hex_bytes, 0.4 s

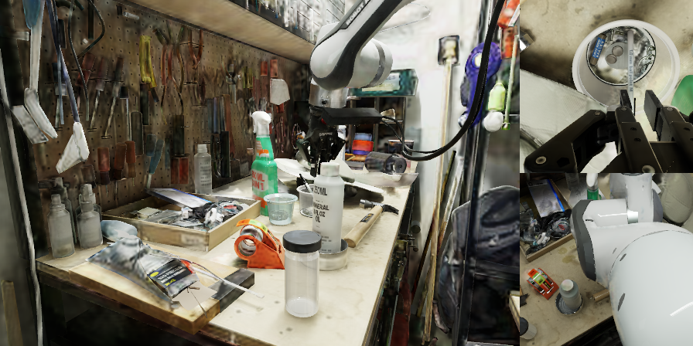R 145 151 816, -8 98 18, -91 0 -41, 20. Camera 264, 0 18 98, 100 2 0

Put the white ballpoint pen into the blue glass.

80780380A800800800C4C
